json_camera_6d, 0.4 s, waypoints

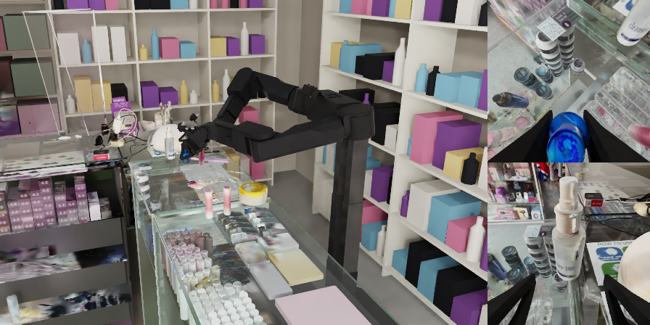R -279 -93 2207, -92 38 -13, -26 -33 90, 73. L -248 -26 2028, -61 61 52, 42 -30 85, 32. Camera 742, 0 -94 -34
{"right": {"position": [-0.279, -0.093, 2.207], "rotation": [-0.302, -0.862, -0.407, -0.263, -0.335, 0.905], "gripper": 0.073}, "left": {"position": [-0.248, -0.026, 2.028], "rotation": [-0.673, -0.736, 0.073, 0.423, -0.303, 0.854], "gripper": 0.032}}

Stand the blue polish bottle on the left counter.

{"right": {"position": [-0.279, -0.093, 2.207], "rotation": [-0.301, -0.862, -0.408, -0.263, -0.336, 0.904], "gripper": 0.072}, "left": {"position": [-0.247, -0.041, 1.985], "rotation": [-0.667, -0.741, 0.073, 0.434, -0.307, 0.847], "gripper": 0.000}}
